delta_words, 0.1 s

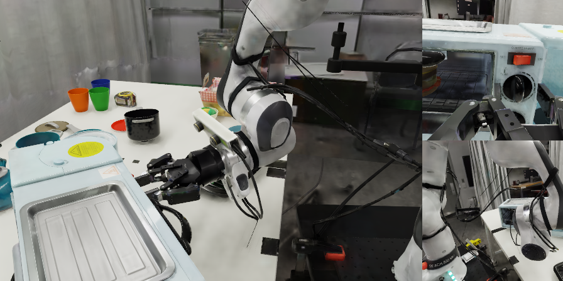R -131 375 540, -86 7 -50, -50 -5 86, 47. Camera 520, 0 45 89, 100 0 0

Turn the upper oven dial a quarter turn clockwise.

R tipaway 0 close 4
